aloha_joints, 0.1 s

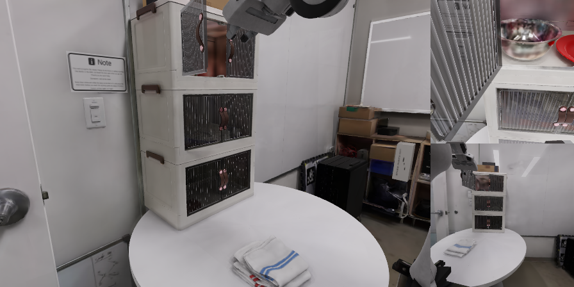R joints 11 -31 -2 -142 -13 163 60, 505 87 675, 79 7 -61, 9 -100 0, 49. Camera 42 605 532, 71 -66 -23, -68 -73 -1
[0.189, -0.541, -0.027, -2.481, -0.233, 2.840, 1.040, 0.63]

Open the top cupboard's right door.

[0.199, -0.533, -0.107, -2.480, -0.213, 2.859, 0.970, 0.63]
